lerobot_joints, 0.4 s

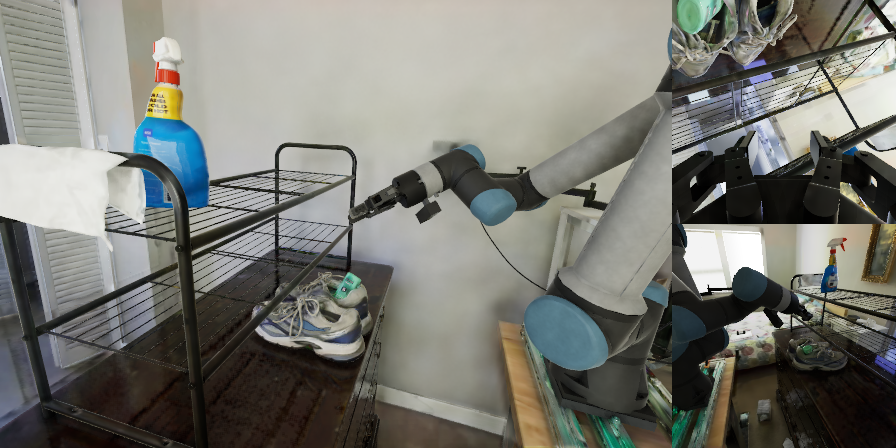R joints -221 -102 141 -159 -31 153, 504 21 281, 76 48 -44, -29 85 44, 48. Camera 308 691 447, 33 -91 -26, -94 -35 5
{"j1.pos": -221.0, "j2.pos": -102.3, "j3.pos": 140.5, "j4.pos": -158.7, "j5.pos": -30.5, "j6.pos": 153.2, "grip.pos": 56}

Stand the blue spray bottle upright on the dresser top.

{"j1.pos": -204.7, "j2.pos": -99.6, "j3.pos": 131.5, "j4.pos": -176.0, "j5.pos": -42.8, "j6.pos": 170.6, "grip.pos": 74}
